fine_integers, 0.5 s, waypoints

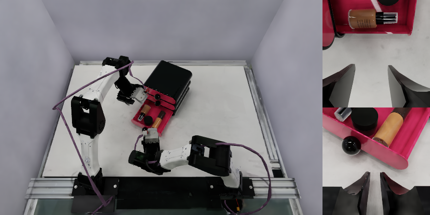R 224 56 38, 94 3 -33, 5 -100 3, 14. L 399 160 130, -13 -38 -92, -87 49 -9, 53. Camera -147 7 965, 51 0 -86, 0 -100 0
22352,5560,3763,-25615,-878,-18167,1427,39921,15991,12982,13934,-24374,3960,5325

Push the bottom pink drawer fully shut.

27830,3441,4191,-25320,-667,-18335,1362,39529,18531,11761,13970,-23716,2882,5275
